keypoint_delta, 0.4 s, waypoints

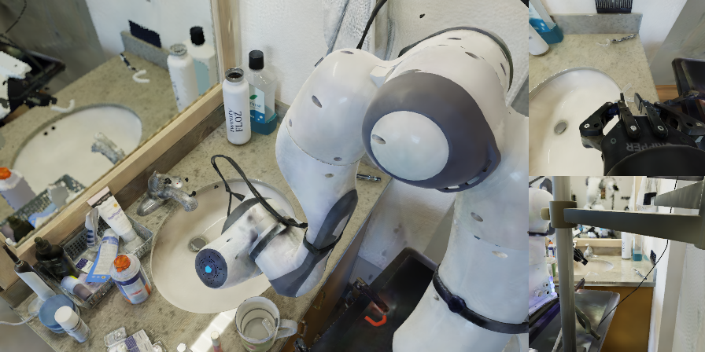R 56 866 514, 43 70 57, 80 1 -61, 29. Camera 942, 0 77 64, 100 0 0

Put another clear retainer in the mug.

R498519511504503494497502499
